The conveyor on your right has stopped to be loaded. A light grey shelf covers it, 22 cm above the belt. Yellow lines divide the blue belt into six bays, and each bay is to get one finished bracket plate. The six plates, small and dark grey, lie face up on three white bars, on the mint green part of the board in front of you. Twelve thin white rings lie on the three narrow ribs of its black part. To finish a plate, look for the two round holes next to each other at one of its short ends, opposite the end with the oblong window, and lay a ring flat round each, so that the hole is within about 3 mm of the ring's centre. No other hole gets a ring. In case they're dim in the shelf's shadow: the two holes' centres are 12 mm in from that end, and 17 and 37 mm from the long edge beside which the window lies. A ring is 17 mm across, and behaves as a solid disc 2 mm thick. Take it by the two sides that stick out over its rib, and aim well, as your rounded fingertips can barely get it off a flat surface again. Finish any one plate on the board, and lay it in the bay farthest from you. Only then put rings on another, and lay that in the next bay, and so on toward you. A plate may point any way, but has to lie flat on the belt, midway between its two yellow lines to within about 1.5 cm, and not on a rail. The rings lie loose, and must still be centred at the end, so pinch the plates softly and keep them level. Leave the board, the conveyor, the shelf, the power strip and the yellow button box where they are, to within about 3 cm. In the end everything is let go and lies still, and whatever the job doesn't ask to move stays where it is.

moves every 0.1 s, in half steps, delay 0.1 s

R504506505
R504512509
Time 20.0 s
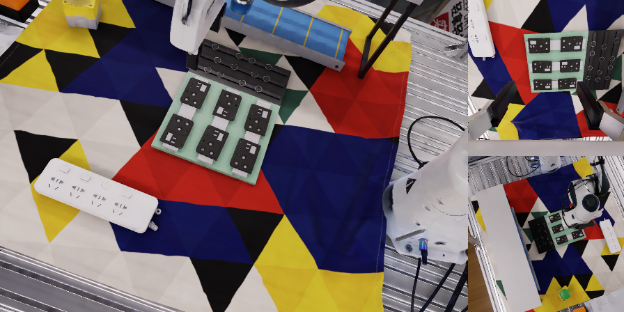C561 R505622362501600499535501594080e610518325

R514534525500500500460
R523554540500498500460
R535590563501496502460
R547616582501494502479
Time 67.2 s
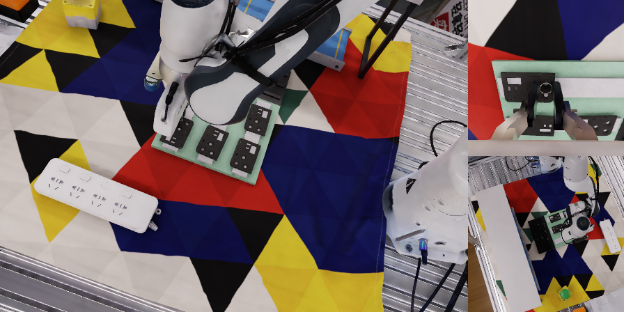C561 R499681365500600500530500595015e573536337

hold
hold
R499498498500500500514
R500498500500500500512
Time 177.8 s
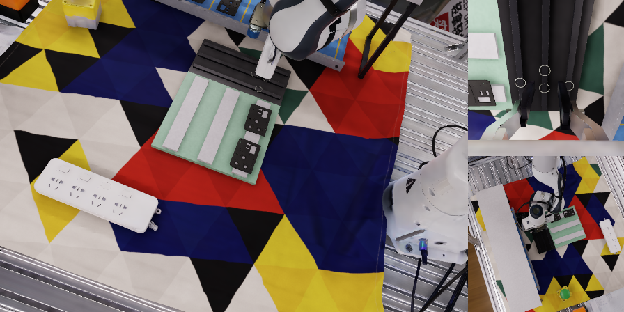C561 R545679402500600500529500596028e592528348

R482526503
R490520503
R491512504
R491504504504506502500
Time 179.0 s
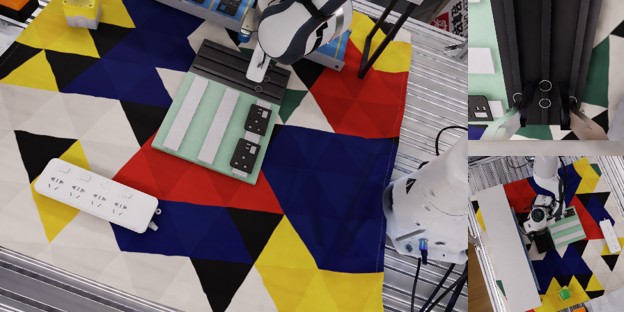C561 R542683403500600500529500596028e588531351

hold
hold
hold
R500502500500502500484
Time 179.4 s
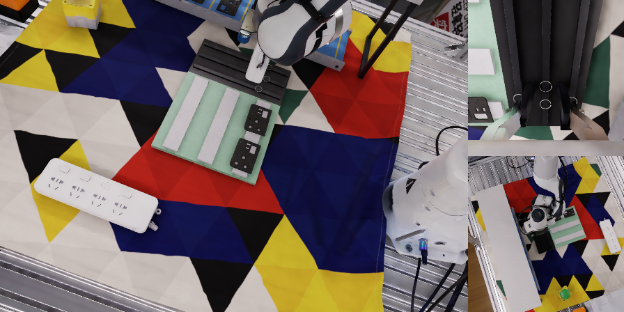C561 R542683403500600500530500595028e587532351

R501502502500500500484
R501500502500500500491
hold
hold
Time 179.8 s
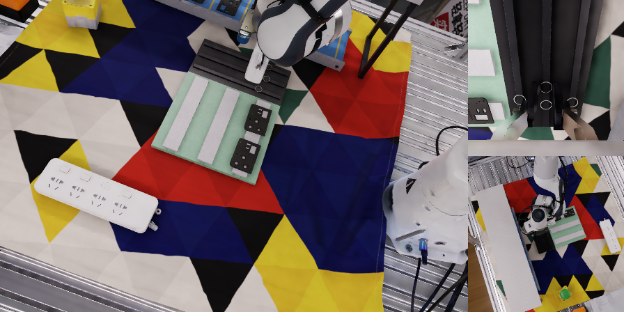C561 R542684403500600500530500595015e587532351

hold
R501492502500500500507
R501486502
R501476502500500500505
R501468502
R502458489
R502448476
R501446442
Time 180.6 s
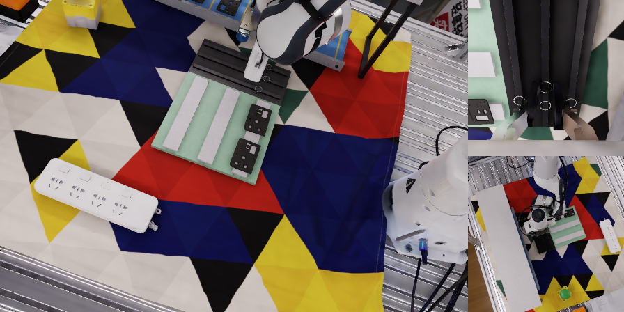C561 R541683403499600500531500595015e588531350

R504446412
R506454375
R509460350
R510470347
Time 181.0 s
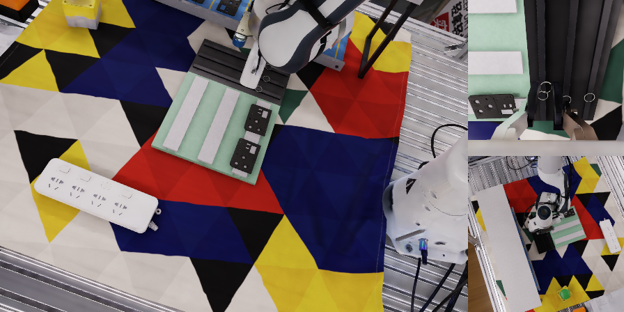C561 R538679393499600500532501595015e590528345

R509480353
R510488380
R512496403
R512500436
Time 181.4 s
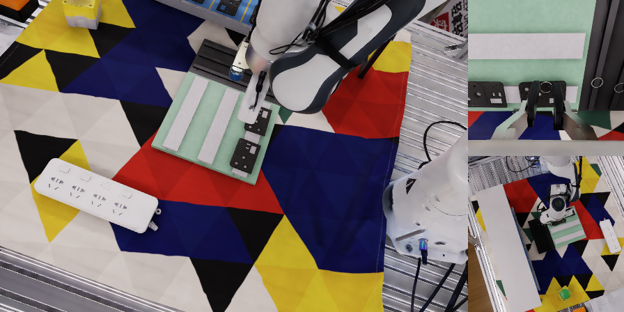C561 R537679372500600499531501595015e592525338

R513504460
R512504479
R510506490
R508504494
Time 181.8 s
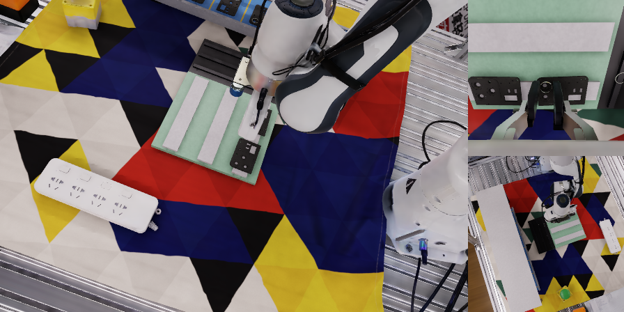C561 R538680366500600499531501595015e591525336

R506502495
R506502495
R506502495
R506500495
R506500495
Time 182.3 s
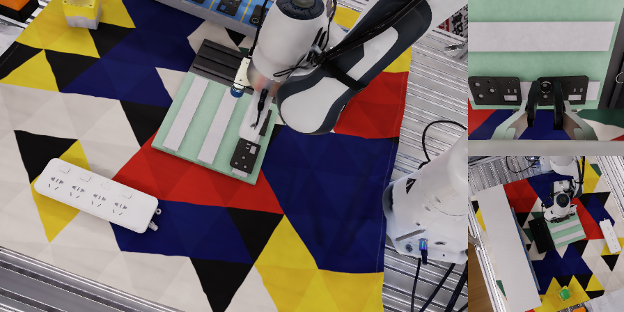C561 R538681366499600500531501595015e591525336

R506500495
R505500496
R503500498
hold
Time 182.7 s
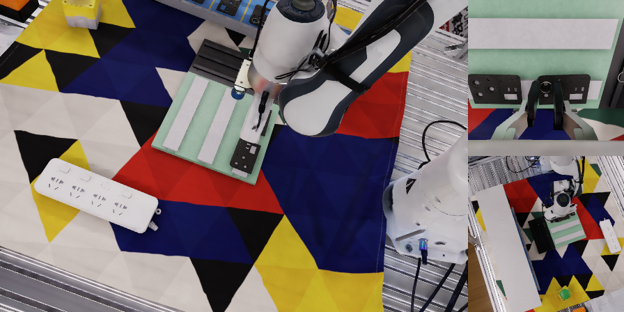C561 R539681365500600500530500595015e591525336

hold
hold
hold
R500498500500500500514
R500498500500500500512
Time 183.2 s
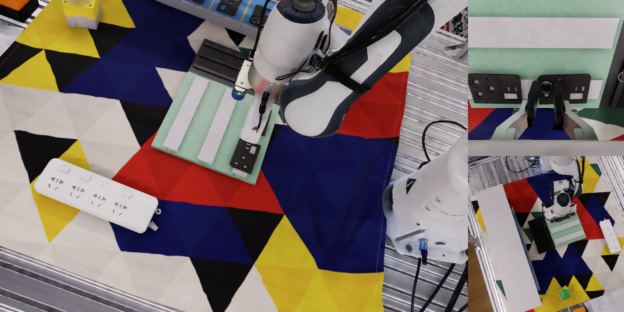C561 R539681365500600500530500595017e591525336

R500498500500500500507
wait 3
R501490502
R501482502
R510478517
R520472530
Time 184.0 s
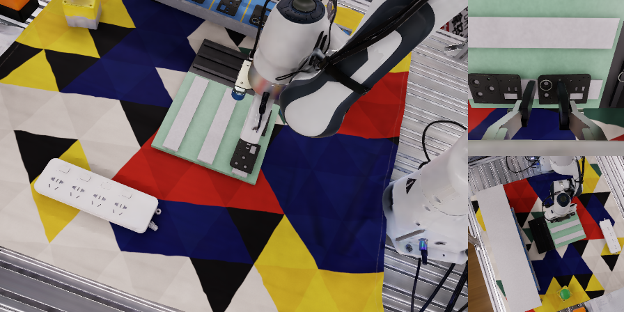C561 R539681365500600500530500595026e591525336

R541474557
R558476579
R569480588
R571484587
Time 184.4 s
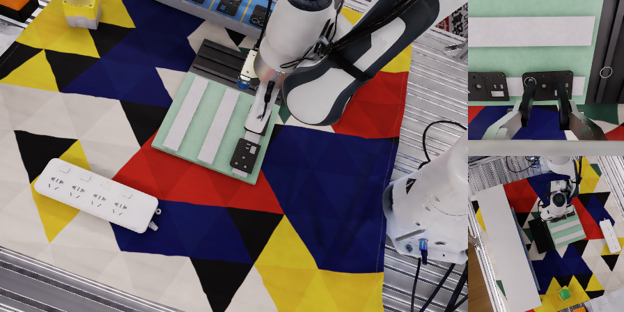C561 R542679372499600501532499595026e593524337

R558488567
R543488547
R529488528
R519488518
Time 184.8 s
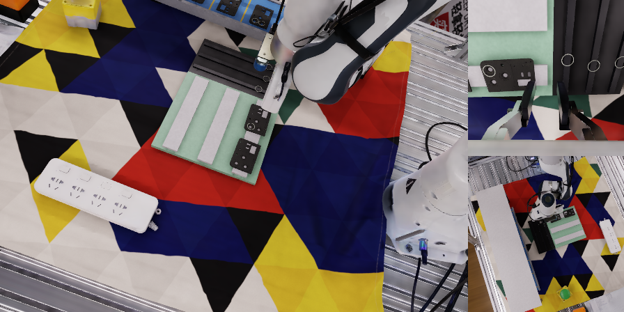C561 R550679383500600501532499595026e596524341

R513488510
R510488507
R509488506
R509488506
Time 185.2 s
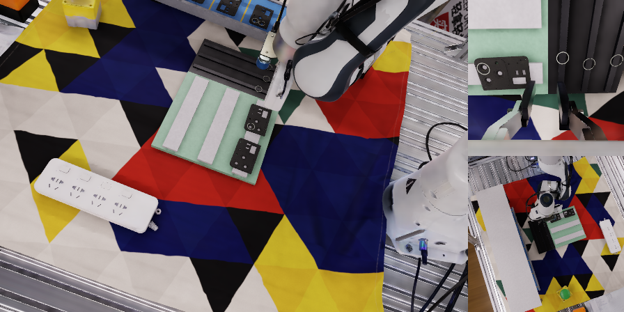C561 R551679384500600501532499595026e596524341

R506490505
R502490503
R500494500
hold
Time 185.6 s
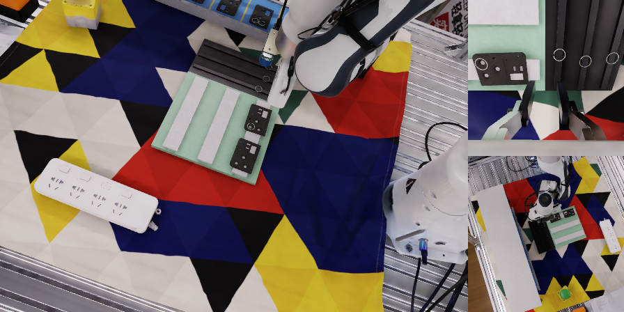C561 R552678385500600500530500595026e598523340

hold
R500504497
R500504497
R500504497
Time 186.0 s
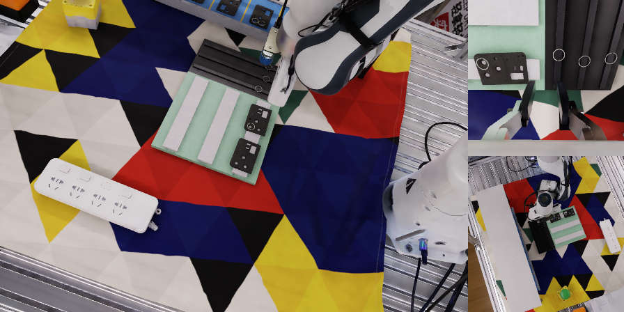C561 R552677385500600500530500595026e598523340

R500504497
R500504497
R499504498
R499504498
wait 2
R491504504
R487504510
R474506522
R462508536
R454516542
R452526546
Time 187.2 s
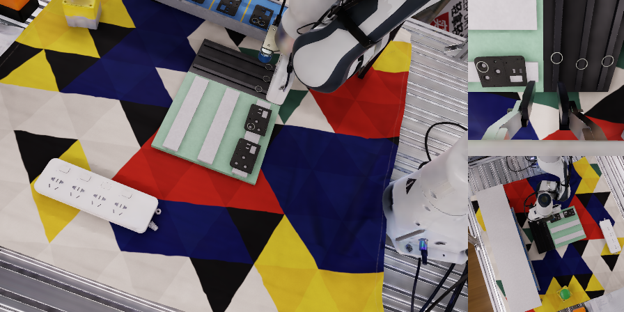C561 R550677387499600501530500595026e598523340

R462538539
R472544529
R483542520
R489538516
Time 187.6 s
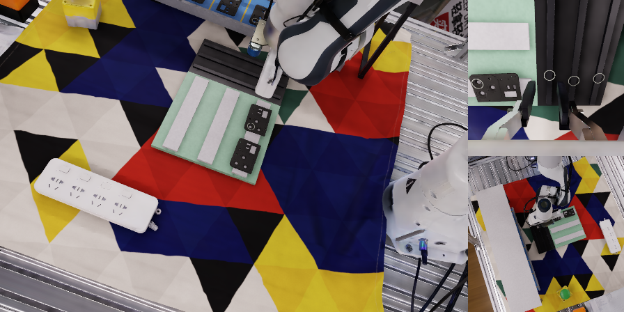C561 R546679390499600501530500595026e593526343

R491528514
R491520514
R492514516
R494512515
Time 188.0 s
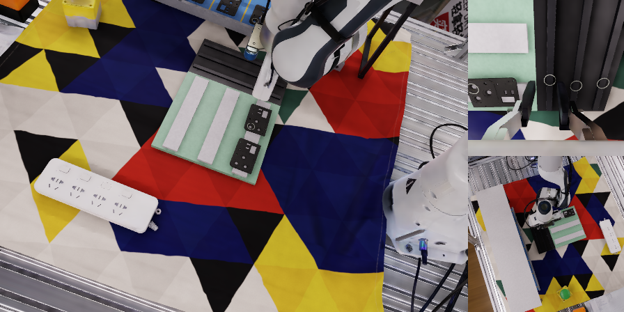C561 R545682391500600500530500595026e591527345

R494512512
R496514508
R498512504
R498508501
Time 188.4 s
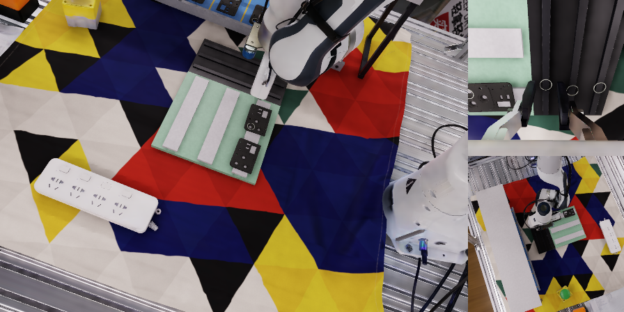C561 R544683392500600500530500595026e590529347

hold
hold
hold
R500496497
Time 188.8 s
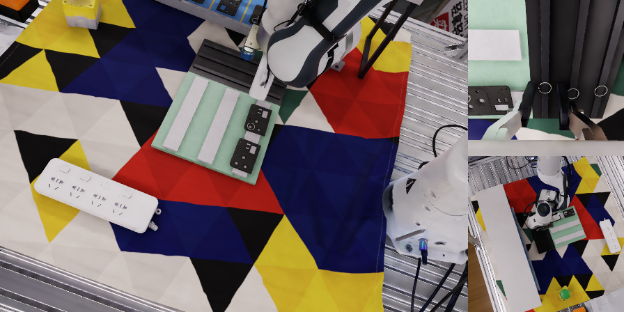C561 R544684393500600500530500595026e589529347

R500496497
R500496497
R500496497
R502496499
R502496499
R502496499
R502496499
R502496499
R502496499
R502496499500500500486
R502496499500500500486
R502496499500500500491
R502496499
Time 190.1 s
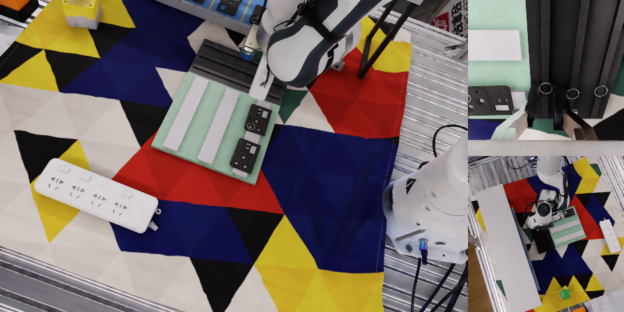C561 R544684393500600500530500595015e589529347

R502496499
R502496499
R502490499500500500507
R503484498
R503476498499500498505
R506468495
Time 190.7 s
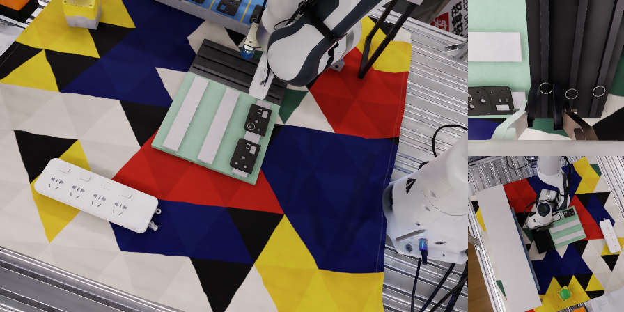C561 R544683393499600500530500595015e589529347

R507462482
R505458471
R506464438
R505470411
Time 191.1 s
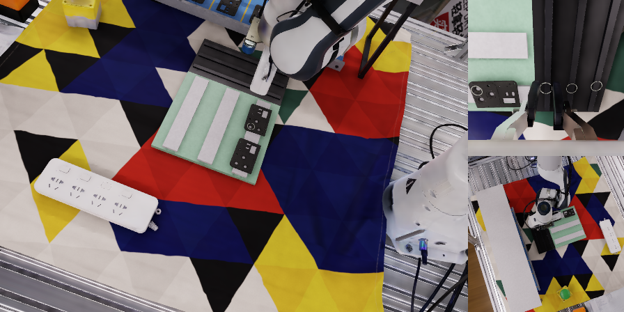C561 R543678391499600499530501595015e593526344

R505484384
R505492368
R504504382
R502512400
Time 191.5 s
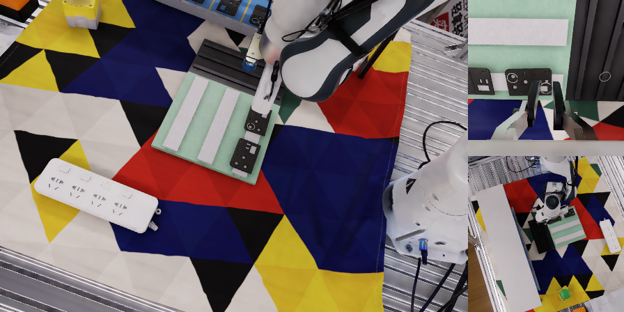C561 R543676376500600498530502595015e596523337

R502520433
R501524459
R498524481
R497524492
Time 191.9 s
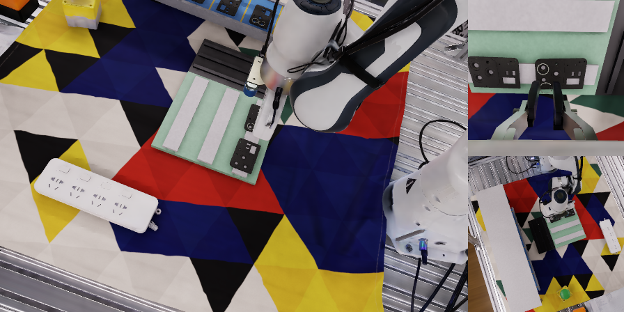C561 R544678365500600498529502596015e597522334

R493522498
R493522498
R493522498
R493522498
